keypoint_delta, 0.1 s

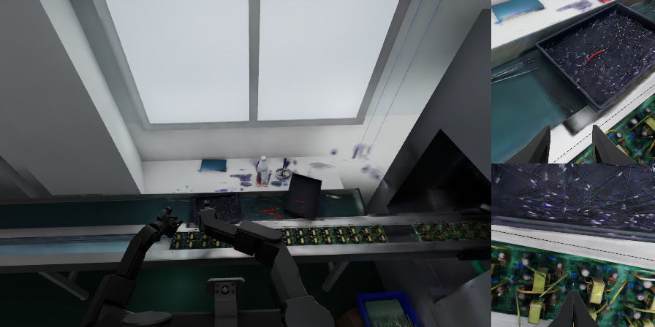R -186 1082 615, -5 98 21, 98 1 22, 0. L -340 1041 631, 47 53 71, 84 0 -55, 33. Camera 1141, -1 72 70, 100 2 0

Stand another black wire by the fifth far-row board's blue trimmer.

R503514496503500502495500501 L503502501506498498498499503
